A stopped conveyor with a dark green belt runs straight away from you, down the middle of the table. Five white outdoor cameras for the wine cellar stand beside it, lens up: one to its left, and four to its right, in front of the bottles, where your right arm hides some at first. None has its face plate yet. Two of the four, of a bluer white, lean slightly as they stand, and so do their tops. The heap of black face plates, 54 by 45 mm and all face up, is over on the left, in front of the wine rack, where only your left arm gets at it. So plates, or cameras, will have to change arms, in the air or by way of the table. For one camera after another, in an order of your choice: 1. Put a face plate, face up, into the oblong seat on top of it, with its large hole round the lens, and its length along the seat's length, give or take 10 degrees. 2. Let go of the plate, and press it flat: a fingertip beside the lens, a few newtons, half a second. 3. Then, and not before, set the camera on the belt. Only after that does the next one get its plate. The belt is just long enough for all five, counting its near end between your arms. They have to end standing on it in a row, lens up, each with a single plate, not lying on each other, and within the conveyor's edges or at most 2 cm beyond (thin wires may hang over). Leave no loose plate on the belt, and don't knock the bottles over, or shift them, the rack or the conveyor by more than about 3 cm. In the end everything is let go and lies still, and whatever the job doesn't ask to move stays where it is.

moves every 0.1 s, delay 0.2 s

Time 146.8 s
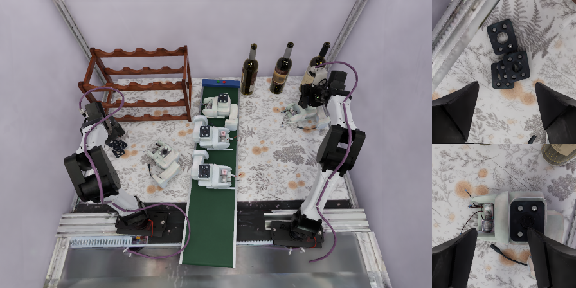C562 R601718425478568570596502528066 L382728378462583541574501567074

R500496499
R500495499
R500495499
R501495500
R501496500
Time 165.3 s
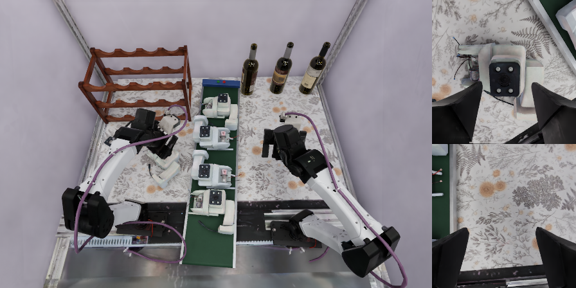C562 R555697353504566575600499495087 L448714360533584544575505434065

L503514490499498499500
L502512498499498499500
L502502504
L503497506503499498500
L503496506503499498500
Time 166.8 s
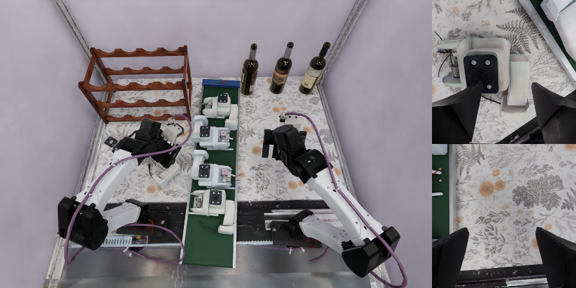C562 R555697353504566575600499495087 L450719354533584543576503435065

L500502499
L500506498
L499514491494500501500
L497521483489500503500
L496522481488500503500
L495522479487500503500
L495522479487500503500
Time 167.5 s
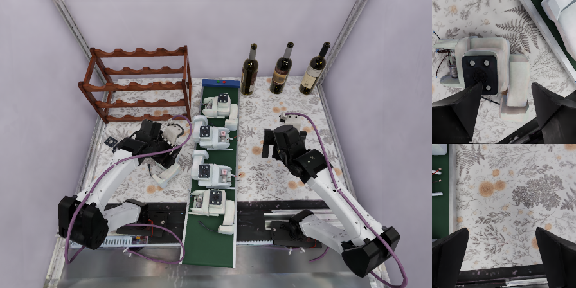C562 R555697353504566575600499495087 L450720354533584542576503435065

L495522479487500503500
L495521479488500503500
L495520479488500503500
L495520479488500503500
L495521479488500503500
L498508490495500501500
L500495502502501500500
L501486501502502500513
L502476501502503499513
L496474512502502498510
L491477523501502496500
L485499525499501496500
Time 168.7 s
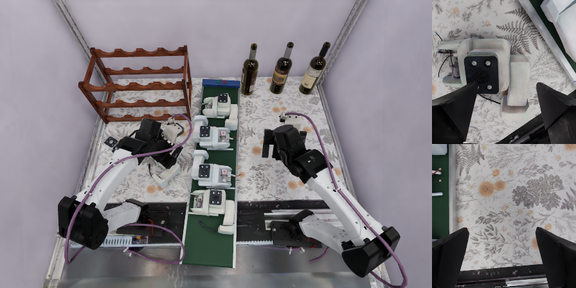C562 R555697353504566575600499495087 L450717355534584543576503435078

L482519522497501497500
L490528510499502498500
L498531503501504499500
L502526496501504500500
L503517496501504500500
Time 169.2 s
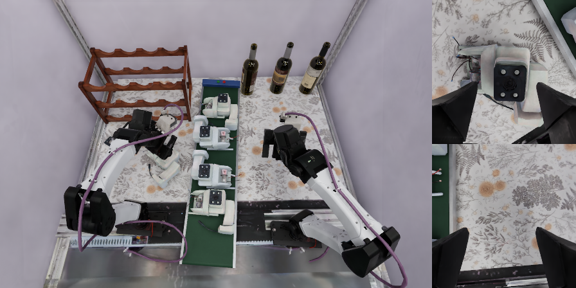C562 R555697353504566575600499495087 L445721362535583543578499438078

L503507499502504500500
L502503500502503500500
L502502499501503500500
L501502498501503500500
L501503497500503500500
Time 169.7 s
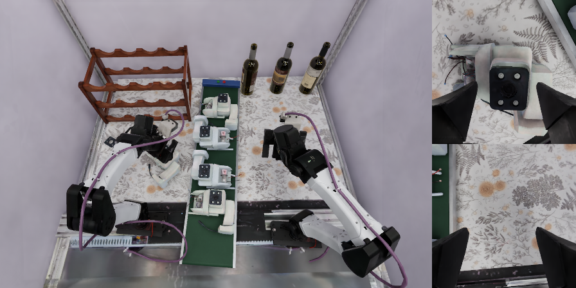C562 R555697353504566575600499495087 L445724362535583543578499438078

L501503496500503500500
L501502496500503500500
L501500497
L501499499
L501498500
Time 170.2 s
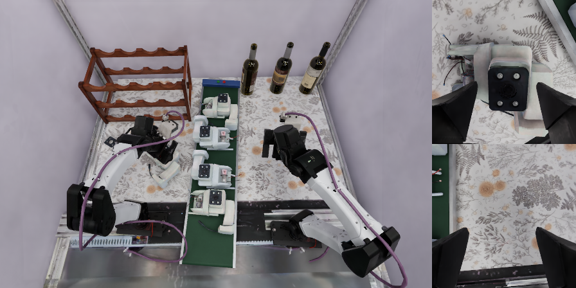C562 R555697353504566575600499495087 L445726361535583542577499437078

hold
hold
hold
L500499500500500500460
L500500500500500500460
